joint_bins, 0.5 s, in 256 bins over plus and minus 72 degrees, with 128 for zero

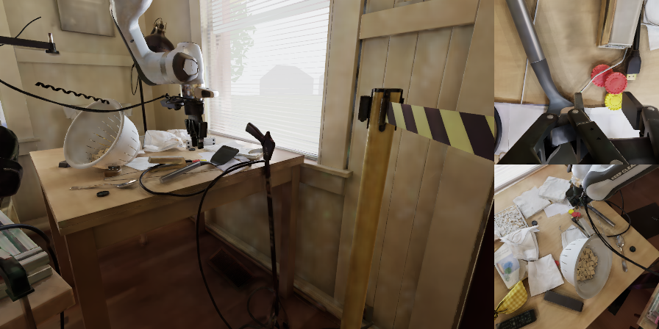R joints -17 37 18 -107 -19 143 31, 648 5 80, 3 -1 -100, 31 95 0, 45. Camera -25 -707 283, 78 56 -28, 58 -81 0

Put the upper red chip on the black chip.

131 134 126 133 128 129 129 129
